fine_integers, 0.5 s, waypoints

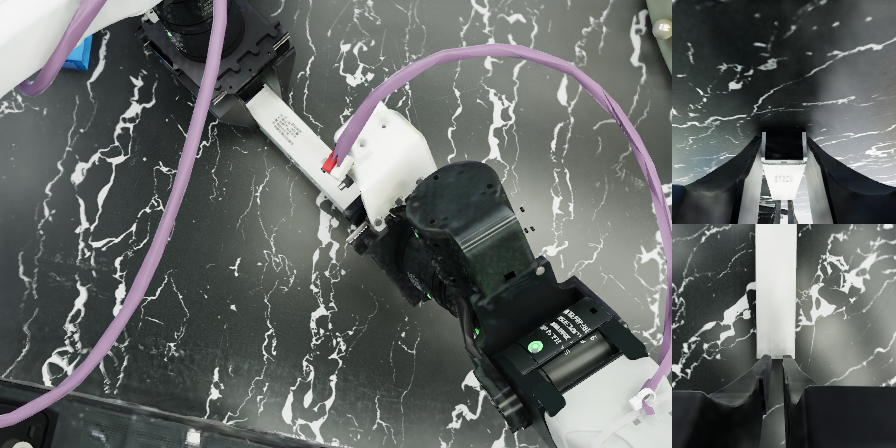R 248 -28 41, 39 58 -71, 84 -55 1, 11. L 331 102 14, -10 -12 -99, 84 -55 -2, 28. Camera 143 -9 767, 13 3 -99, 22 -98 0
24821,-2771,4101,-23047,-12501,-9459,1087,33080,10171,1425,27055,14668,-2263,2844

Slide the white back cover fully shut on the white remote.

25925,-1294,5101,-22657,-12379,-9993,944,31778,10494,-175,27591,14726,-2643,2404
